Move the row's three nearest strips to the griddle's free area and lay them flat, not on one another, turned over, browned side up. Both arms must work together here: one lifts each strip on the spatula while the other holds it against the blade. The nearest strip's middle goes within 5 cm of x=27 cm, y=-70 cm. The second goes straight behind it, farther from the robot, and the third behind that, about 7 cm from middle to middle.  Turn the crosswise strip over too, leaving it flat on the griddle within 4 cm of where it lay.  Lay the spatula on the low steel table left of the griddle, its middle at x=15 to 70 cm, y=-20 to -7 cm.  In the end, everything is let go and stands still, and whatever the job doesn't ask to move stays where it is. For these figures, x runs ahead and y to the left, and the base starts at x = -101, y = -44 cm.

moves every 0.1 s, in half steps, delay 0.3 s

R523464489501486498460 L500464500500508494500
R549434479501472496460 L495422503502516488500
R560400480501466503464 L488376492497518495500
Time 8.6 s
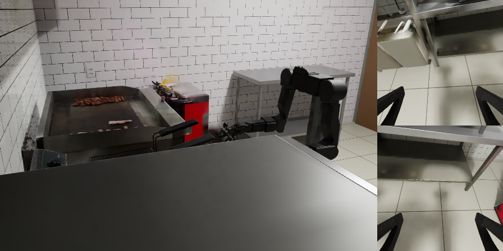C520 R558730794417553482471488595099e668706837 L602729666423552464467516593099e716706700

R564406486502466501485 L482360485494518500500
R566406480502466501500 L485368493496518499500
R565406476502466501500 L492380493496518494500
R565406476502464501500 L489378490496518494500
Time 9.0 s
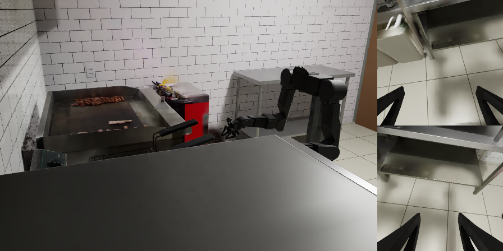C520 R566717789424556467454491588050e669705843 L604719668427564474479515597100e714704693

R565410478504464501500 L489376490497518495500
R560406478503466503500 L491378490495518496500
R560402474501466503500 L492382491495518496500
R554394472501466504500 L494386494496518492500
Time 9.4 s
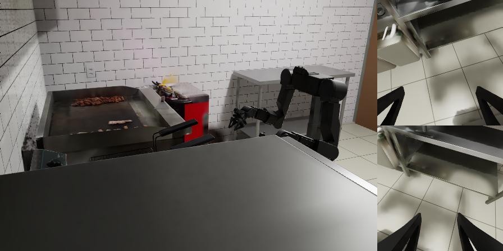C520 R579700784437558449434493574049e667702852 L603700668432572486494514599100e707699682

R555396474503466505500 L492386493496518492500e466404389
R557400475503466505500 L491386495496518494500e490354349
R558402473501466504500e412440546 L504396482487518487500
R557402475501466504500e404426548 L501396492491518489500
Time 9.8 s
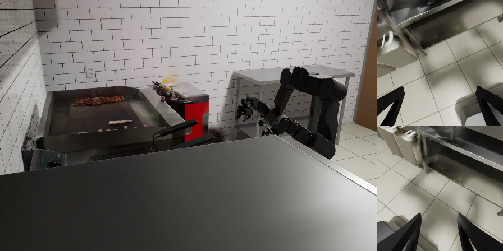C520 R590685779451559436419496559049e661698857 L603683668437577494506512599100e698692673

R559410482508464507500 L496400501494518487500e486336417
R559408476502466505500 L500406494494518485500e492332432
R563408469499464504500e405428499 L500406477494514487500
R561406470499464504500e402412503 L497410478496512486500
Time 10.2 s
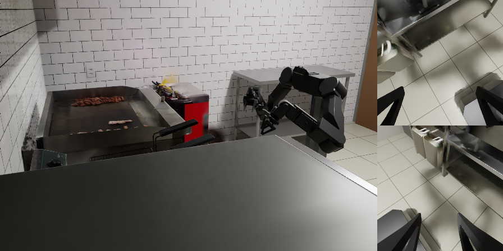C520 R603664773471560425406498535049e643686863 L602659669443582506523508597100e696659646

R556414483506466506500 L494410485499512485500e493350483
R556412479502468505500 L497406478496510486500e499344491
R562412473499466502500e416404473 L499404472496510486500
R562412473501466503500e419398466 L498408476499510485500
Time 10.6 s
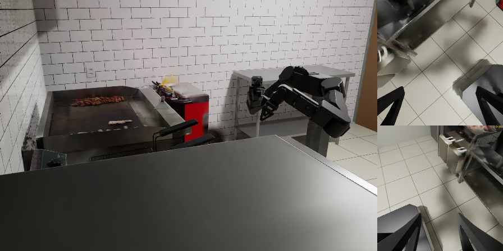C520 R616645767492559420401500510049e625673861 L602641671454588515538505592100e693630637

R556416477502466505500 L493408478498510487500
R532452486501480504500 L492442480496502492500
R510484489499494502500e487480489 L489480490
R496508499e502494511 L494508500
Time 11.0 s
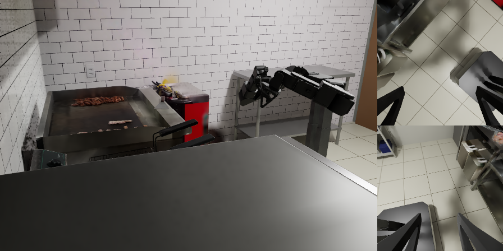C520 R626629763510559420401502489049e610657856 L603624670465591520549500587100e692604637

R492510504 L495506502
R494504504 L494504504
R494504504 L494504504
R495502502 L497504503
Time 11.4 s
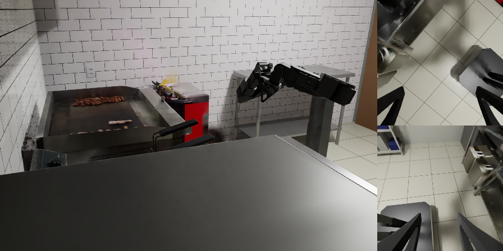C520 R632622761516559421402499479049e604650851 L603616667467593519550500587100e692593640

R496502501
hold
hold
hold
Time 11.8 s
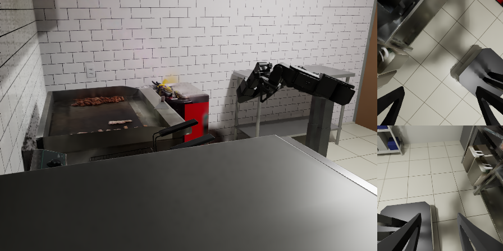C520 R631622761516559421402499480049e605650852 L602617668468593519550500587100e692593640

hold
Re501480522
Re503458541
R496502505e505444553
Re507442549
Re508436549
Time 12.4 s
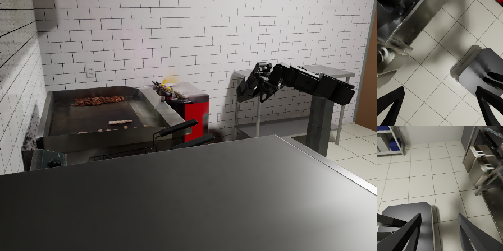C520 R631623761516559421402500480049e605648854 L602617668468593519550500587100e692593640

Re512426553
Re515420554
Re518418553
Re519416549
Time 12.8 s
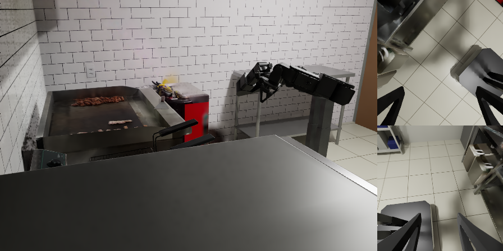C520 R631623761516560422402499480049e605639861 L602617668468593519550500587100e692593640

Re522414546
Re526410543
R497500503e527410539
R497500503e529410533
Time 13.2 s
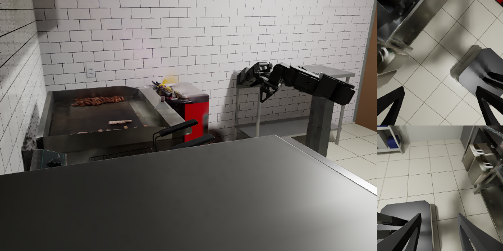C520 R632623761516560422402499480049e607625868 L602617668468593519550500587100e692593640

Re530408529
R497500503e534406524
R495500502e535408521
R495500502e533418515
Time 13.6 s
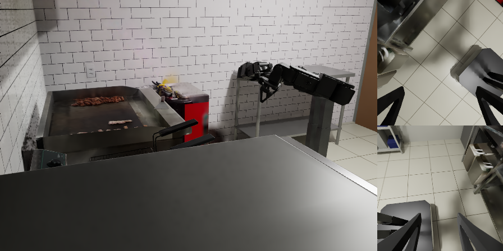C520 R632623761516561422402499479049e610614873 L602617668468593519550500587100e692593640

hold
hold
hold
hold
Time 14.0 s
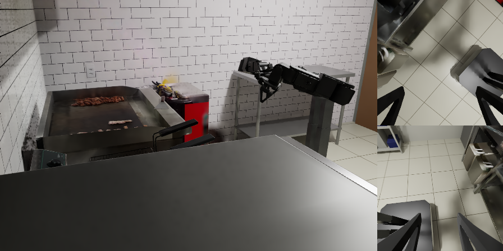C520 R631623761515561422402499480049e615600875 L602617668468593519550500587100e692593640

hold
hold
hold
hold
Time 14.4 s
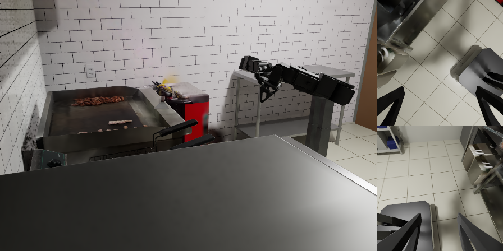C520 R631623761515560422402499480049e616597876 L602617668468593519550500587100e692593640

hold
hold
hold
B505499499
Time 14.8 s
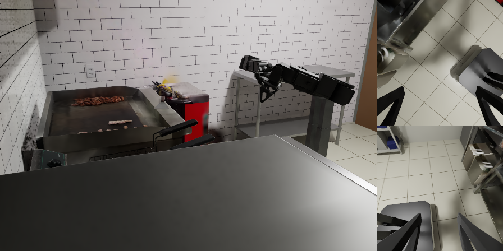C520 R631623761515560422402500480049e616596876 L602617668468593519550500587100e691593640

B510499498
B515498498
B519498497
B520497497
B520497497
B520497497
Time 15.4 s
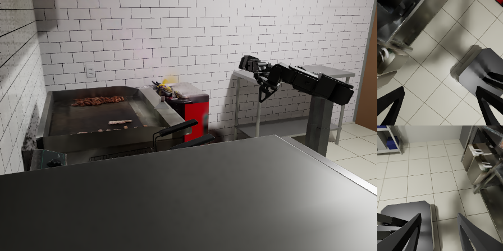C520 R629623761515560421402500481049e615596876 L600617668468593519550500587100e690593639

B520497497
B520497497
B520497497
B520497497
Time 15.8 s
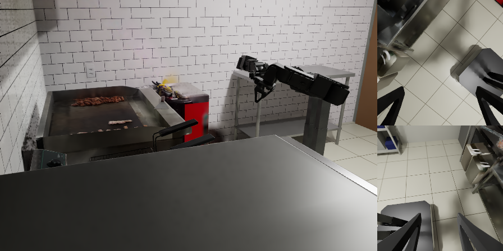C520 R624623760515560421402500481049e611596876 L595617667468593519550500586100e684593639

B520497497
B520497498
B521497497
B521497497
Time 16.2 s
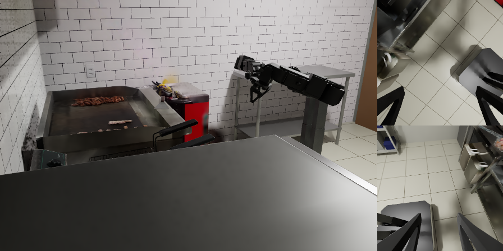C520 R619623760514560421402500482049e606596875 L589617667468593519551500586100e678593638

B521497497
B520497497
B520497497
B520498497
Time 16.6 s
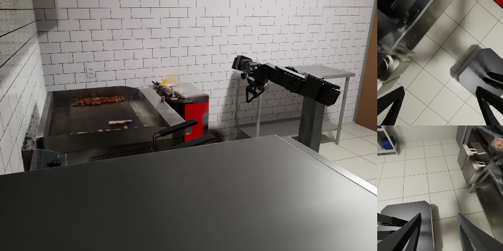C520 R614623759514560421402500482049e602596875 L584617667468593519551500586100e673593637

B520498497
B520498497
B520497498
B520497498
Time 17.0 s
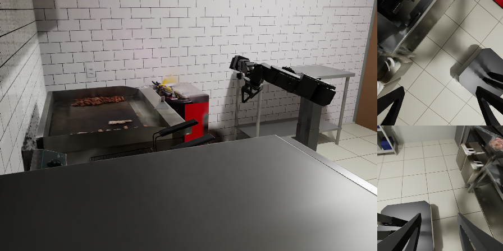C520 R609623759513560421401500483049e598596875 L578617666468593519552500586100e667593636

B520497497
B521497497
B521497497
B521497497
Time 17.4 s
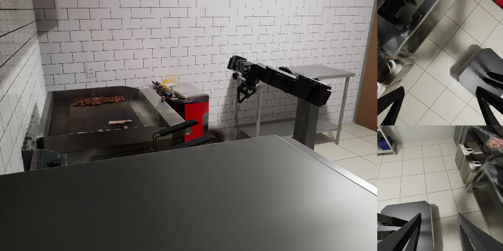C520 R604623758513560421401500483049e593596874 L573617666469593520552500585100e661593635

B520497497
B520497497
B520497497
B520497497
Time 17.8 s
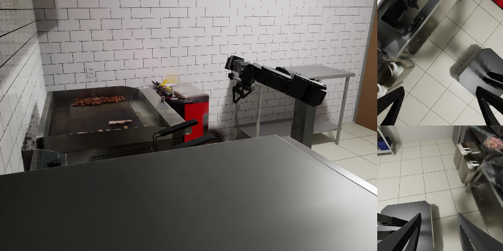C520 R599623758513560421401500484049e589596874 L567617666469593520553500585100e656593635

B520497497
B520497497
B520497497
B520497497
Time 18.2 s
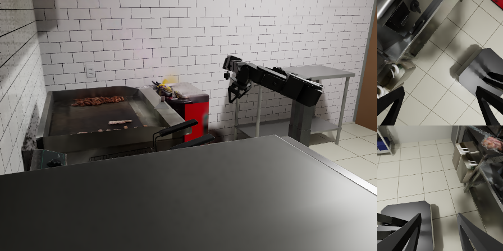C520 R594623758512560421401500485049e585596873 L562617666469593520553500585100e650593634

B520497497
B521497497
B521497498
B521498498
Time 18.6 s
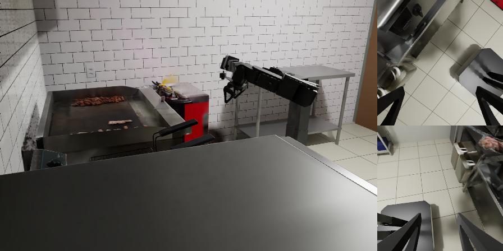C520 R590623757512560421401500485049e581596873 L557617665469593520554500584100e645593633

B520498497
B520498497
B520497497
B520497497
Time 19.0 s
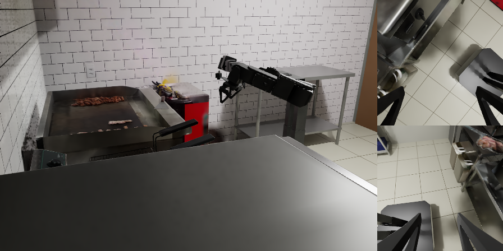C520 R584623757511560421401500486049e576596873 L551617665469593520554500584100e639593633

B520497497
B520497497
B520497497
B520497497
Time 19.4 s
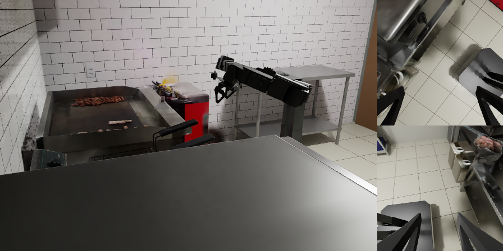C520 R579623757511560421401500486049e572596872 L545617665469593520555500584100e633593632

B521497497
B521497497
B521497497
B520497497
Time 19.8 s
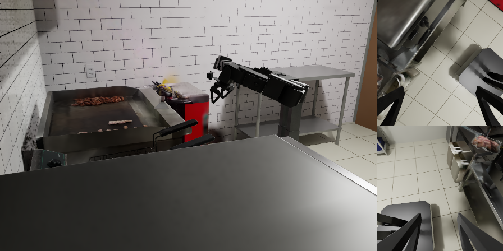C520 R574623756510560421401500487049e567596872 L540617665469593521555500583100e627593631

B520497497
B520497497
B520497498
B520497498
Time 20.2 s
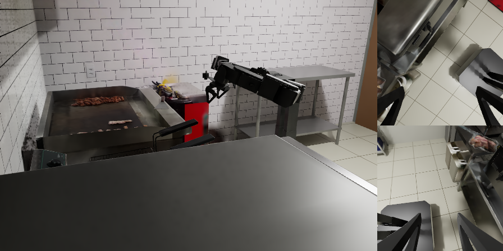C520 R569623756510560421401500487049e563596872 L534617665469593521556500583100e621593631

B520498497
B520498497
B520498497
B521497497
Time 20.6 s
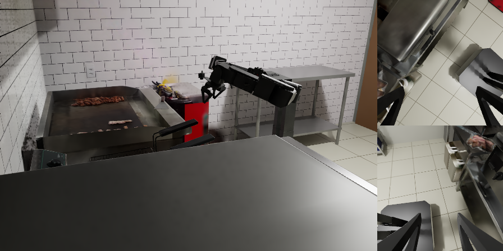C520 R564623756510560421401500488049e558596872 L529617665469593521556500583100e616593630

B521497497
B521497497
B521497497
B520497497
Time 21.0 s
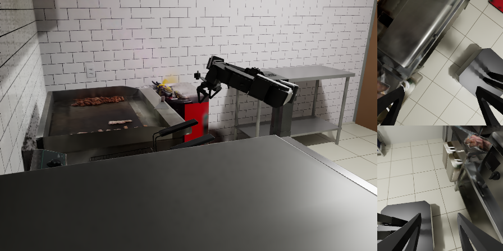C520 R559623755509560421401500488049e554596872 L523617665470593521556500583100e610593630

B520497497
B520497497
B520497497
B520497497
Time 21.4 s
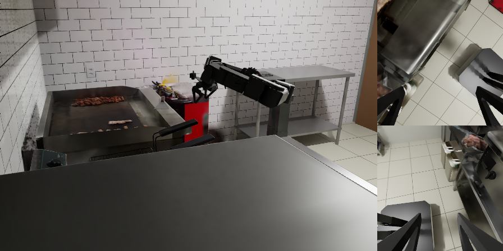C520 R555623755509560420401500489049e550596871 L518617665470593521557500582100e605593629

B520497498
B520497497
B520497497
B520498497
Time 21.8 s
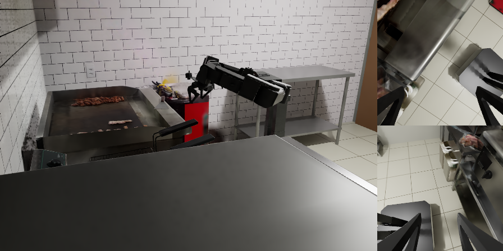C520 R549623755508560420401500489049e545596871 L512617665470593521557500582100e599593629

B521498497
B521498497
B521497497
B521497497
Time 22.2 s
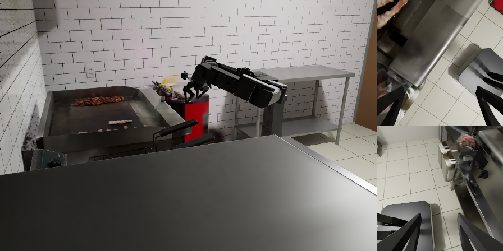C520 R545623755508560420401500490049e542596871 L507617665470593522558500582100e594593629

B520497497
B520497497
B520497498
B520497497
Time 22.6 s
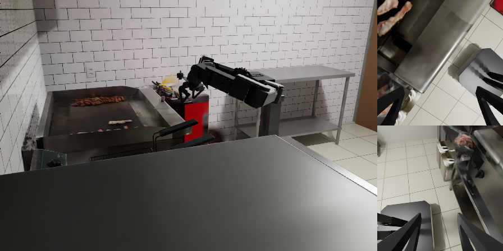C520 R539623755507560420400500491049e537596871 L501617665470593522558500581100e587593628

B520497497
B520497497
B520497497
B520497497
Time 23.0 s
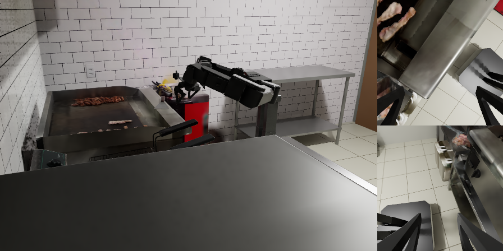C520 R534623755507560420400500491049e532596871 L496617665470593522559500581100e582593628

B520498497
B521498497
B521498497
B521497497
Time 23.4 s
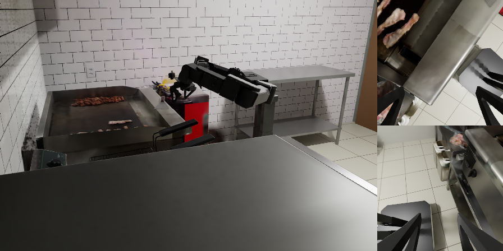C520 R529623755506560420400500492049e528596871 L490617665470593522559500581100e576593628

B521497498
B520497498
B520497497
B520497497
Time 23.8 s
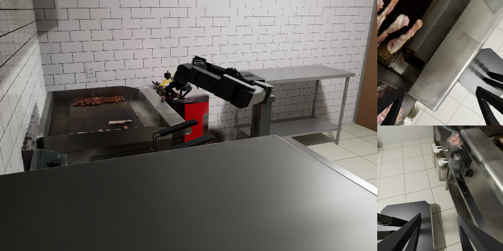C520 R524623755506560420400500492049e524596871 L485617665470593522560500580100e570593627

B520497497
B520497497
B520497497
B520497497
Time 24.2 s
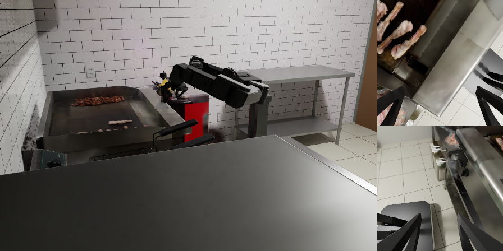C520 R519623755506560420400500493049e519596871 L479617666470593522560500580100e565593627

B520498497
B520498497
B521498497
B521497497
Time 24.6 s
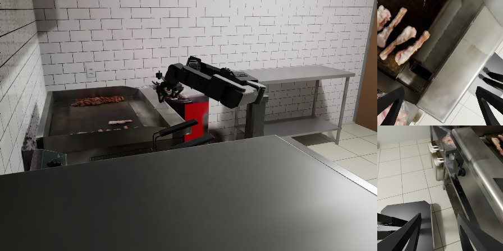C520 R514623755505560420400500493049e515596871 L474617666471593523560500580100e559593627

B521497497
B521497497
B520497497
B520497497
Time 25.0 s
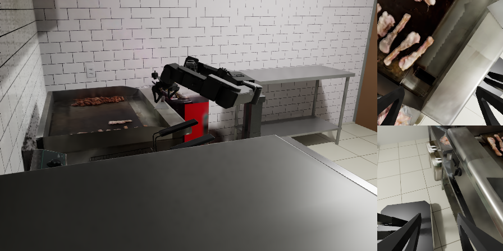C520 R509623755505560420400500494049e511596871 L468617666471593523561500579100e553593627

B520497498
B520497497
B520497497
B520498497
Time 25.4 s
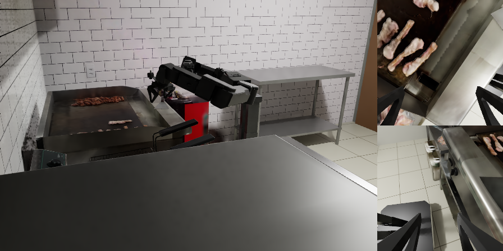C520 R505623755504560420400500494049e507596871 L463617667471593523561500579100e548593626

B520498497
B520498497
B521497497
B521497497
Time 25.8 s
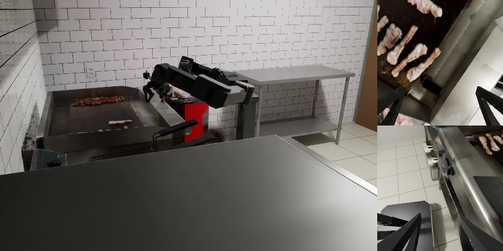C520 R499623755504560420400500495049e502596871 L457617667471593523562500579100e542593626

B521497498
B521497498
B520497497
B520497497
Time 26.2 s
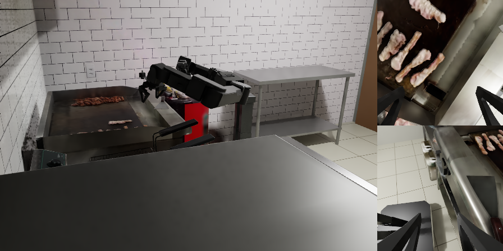C520 R494623755503560420400500496049e497596871 L452617667471593523562500578100e536593626

B520497497
B520498497
B520498497
B520498497
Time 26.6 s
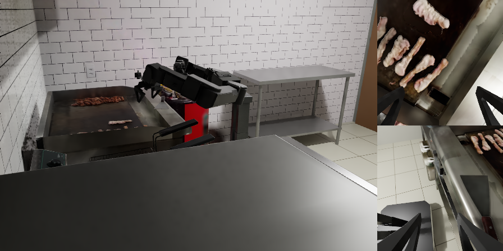C520 R489623755503560420400500496049e493596872 L446617668471593523563500578100e530593626

B520497497
B521497497
B521497497
B521497497
